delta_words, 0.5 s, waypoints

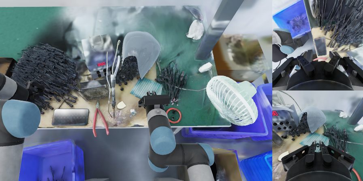R 70 694 304, -5 57 82, 100 0 6, 13. L -353 592 197, 17 98 -4, 16 1 99, 85. Camera 748, 0 91 42, 100 0 0

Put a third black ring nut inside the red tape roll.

R right 86 down 11 near 85 cw 18 close 13 L right 0 tipaway 0 open 1
